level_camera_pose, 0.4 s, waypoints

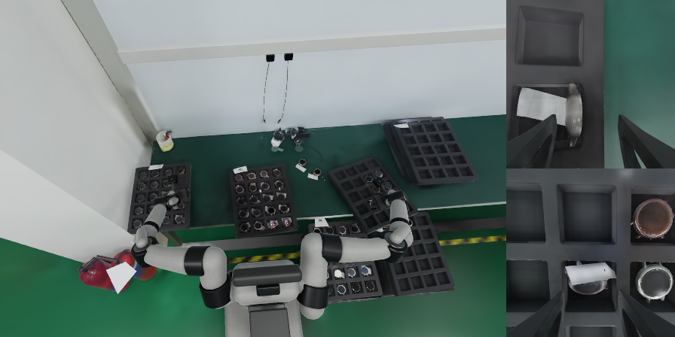R 603 1254 502, -11 96 26, 93 0 38, 45. L -379 1274 565, 14 81 58, 97 -24 9, 52. Camera 1316, -1 87 49, 100 1 0
R651814376489596526593500538045 L405819391514581558597476509052

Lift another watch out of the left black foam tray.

R649813377493598516593500538000 L405819391514581557597477509052
